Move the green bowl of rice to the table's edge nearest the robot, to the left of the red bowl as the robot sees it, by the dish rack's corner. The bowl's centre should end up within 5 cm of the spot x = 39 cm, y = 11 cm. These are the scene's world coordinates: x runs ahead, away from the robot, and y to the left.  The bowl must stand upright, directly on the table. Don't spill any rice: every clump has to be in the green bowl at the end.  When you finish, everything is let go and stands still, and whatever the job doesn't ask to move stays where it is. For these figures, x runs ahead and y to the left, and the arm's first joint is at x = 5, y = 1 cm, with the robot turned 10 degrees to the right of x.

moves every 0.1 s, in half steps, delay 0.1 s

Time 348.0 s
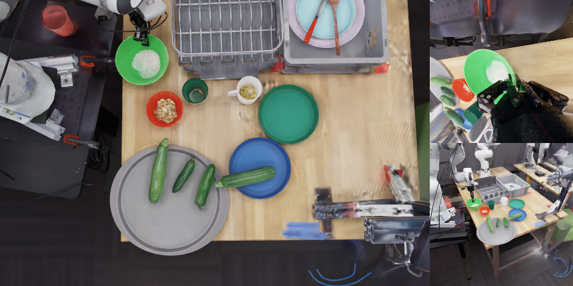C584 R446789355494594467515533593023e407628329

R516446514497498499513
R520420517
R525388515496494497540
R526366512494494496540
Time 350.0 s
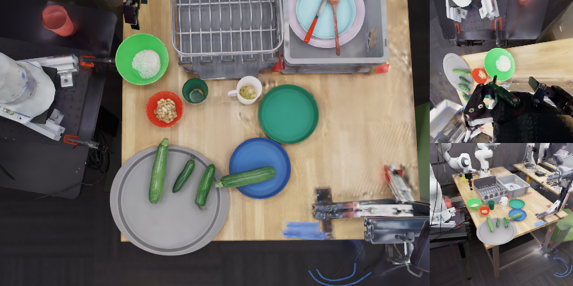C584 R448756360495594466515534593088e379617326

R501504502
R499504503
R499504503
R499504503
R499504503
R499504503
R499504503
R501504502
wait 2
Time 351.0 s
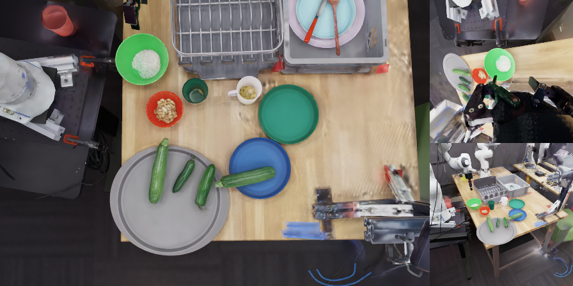C584 R448756360495594466514534593088e379617326

hold
hold
hold
hold
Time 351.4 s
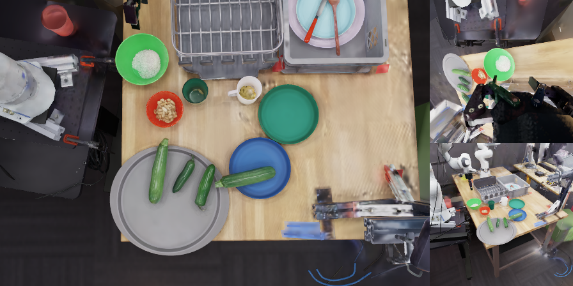C584 R448756360494594466514534593088e380617327

hold
hold
hold
hold
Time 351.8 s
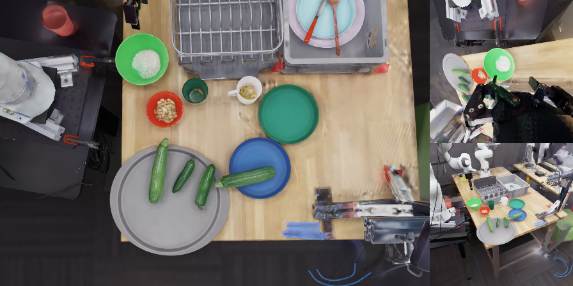C584 R448756360494594466514534593088e380617327

hold
hold
hold
hold
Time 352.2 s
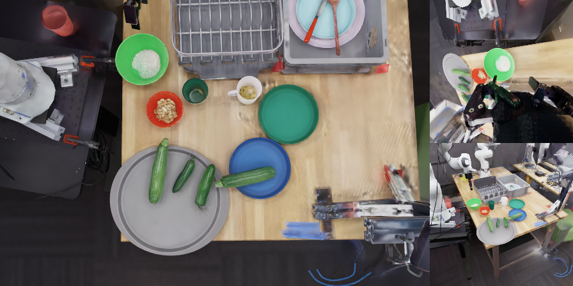C584 R448756360494594466514534593088e380617327

hold
hold
hold
hold
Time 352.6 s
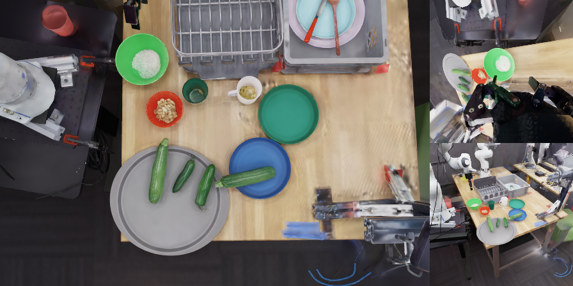C584 R448756360494594466514534593088e380617327

done
